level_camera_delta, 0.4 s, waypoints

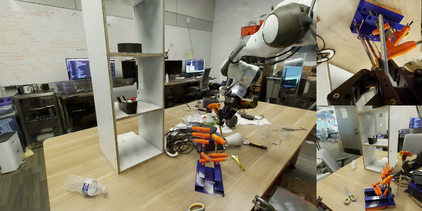R 328 330 756, -50 78 -38, 17 -34 -92, 11. Camera 587, 0 29 96, 100 1 0

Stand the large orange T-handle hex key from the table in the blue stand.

R483522499498500511489
